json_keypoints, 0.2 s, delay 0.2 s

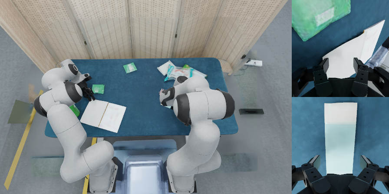R 449 -238 38, -1 0 -100, -91 41 1, 80. L 487 395 36, -57 -47 -67, -21 -71 68, 51. Camera -106 -22 1211, 46 0 -89, 0 -100 0
{"right": {"points": [449.7, -238.7, 158.4, 494.6, -258.5, 38.0, 403.2, -218.0, 38.8]}, "left": {"points": [555.5, 451.6, 116.6, 479.4, 369.6, 60.4, 494.2, 420.2, 12.1]}}

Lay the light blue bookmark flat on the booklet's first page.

{"right": {"points": [448.3, -243.9, 148.9, 493.6, -263.8, 28.7, 402.2, -223.2, 29.2]}, "left": {"points": [555.7, 451.7, 116.6, 479.5, 369.7, 60.4, 494.2, 420.3, 12.1]}}
